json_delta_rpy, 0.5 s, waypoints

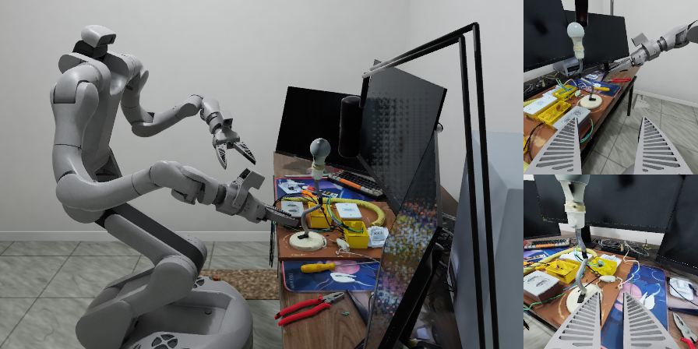R 501 -255 166, 75 47 -47, 53 -85 0, 37. L 292 77 217, 50 -76 -42, -84 -55 -1, 104. Base. Camera 585 -1500 760, -13 93 -34, 99 13 0

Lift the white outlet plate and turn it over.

{"right": {"position": {"x": 0.0, "y": -0.1, "z": -0.3}, "rotation": {"roll": -0.3, "pitch": 0.2, "yaw": 0.0}, "grip": 0.32}, "left": {"position": {"x": 0.3, "y": 0.2, "z": -0.2}, "rotation": {"roll": 0.0, "pitch": 0.2, "yaw": 0.2}}, "base": {"forward": 25.2, "left": 5.4, "turn_left": 0.0}}
